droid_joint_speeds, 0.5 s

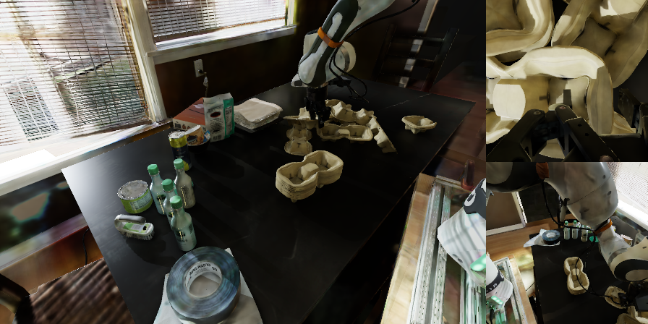R joints -26 38 -9 -111 -9 149 -82, 497 -379 88, -8 -16 -98, -84 54 -2, 52. Camera 199 506 540, 50 -64 -58, -80 -59 -4

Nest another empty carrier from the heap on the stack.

[-0.01, 0.01, 0.01, 0.01, 0.01, -0.02, 0.00, 1.00]
